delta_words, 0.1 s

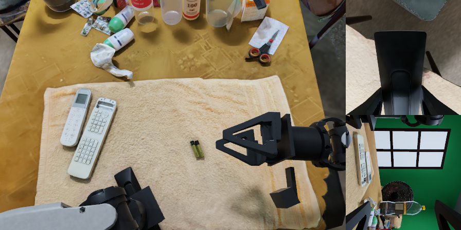R 73 398 104, -100 0 5, 0 -100 0, 77. L -91 547 -20, 4 100 -2, -88 3 -48, 44. Camera 584, -4 93 36, 100 5 0

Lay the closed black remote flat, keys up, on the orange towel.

R left 3 down 1 near 2 tipaway 0 open 1 L right 5 up 30 away 17 tipaway 4 cw 3 tipright 10 close 6
